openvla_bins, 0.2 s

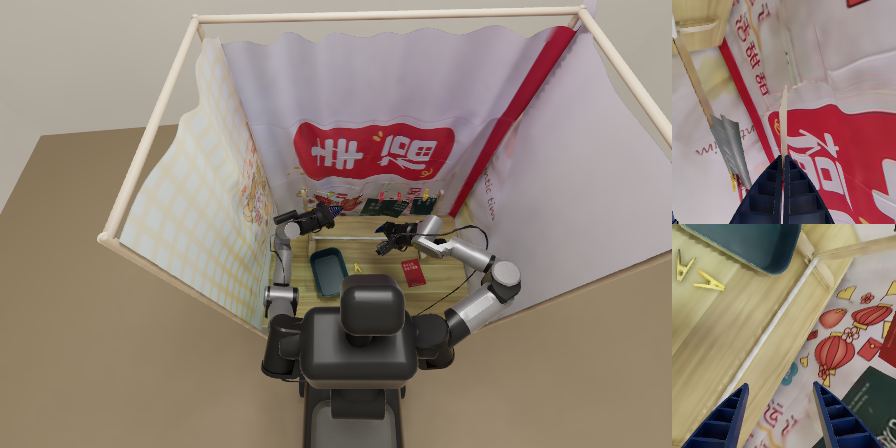R 195 54 1272, -43 9 90, -55 -81 -19, 50. L 23 -70 1316, 80 -36 49, -48 -87 14, 2. Camera 1456, -2 -47 -88

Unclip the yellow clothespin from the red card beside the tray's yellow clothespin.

136 110 106 119 126 156 127 128 128 128 128 128 128 1
